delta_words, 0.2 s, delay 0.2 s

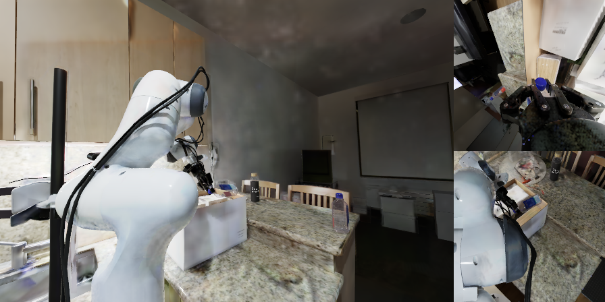R -94 195 892, 53 83 -21, -51 50 70, 30. Camera 502, 0 -3 100, 100 4 0

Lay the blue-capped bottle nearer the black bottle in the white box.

R right 5 down 49 away 1 tipaway 0 close 30
